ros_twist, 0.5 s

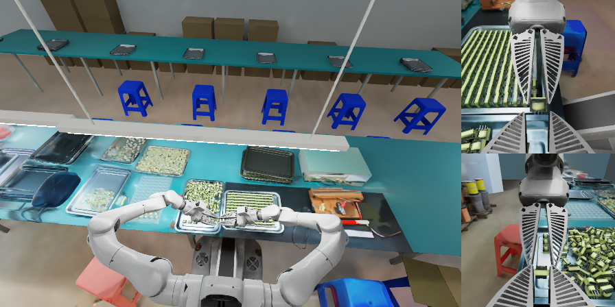R 410 54 104, -1 89 -45, 100 1 0, 22. L 411 92 93, 0 -71 -70, -100 -1 0, 32. Camera -93 -12 1260, 68 3 -74, 7 -100 3

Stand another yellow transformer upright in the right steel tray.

right_twist: {linear: {x: 0.002, y: -0.072, z: 0.006}, angular: {x: -0.30, y: 0.30, z: -0.72}}
right_gripper: {position: 0.017}
left_twist: {linear: {x: -0.002, y: 0.073, z: 0.002}, angular: {x: 0.29, y: 0.31, z: 0.73}}
left_gripper: {position: 0.031}
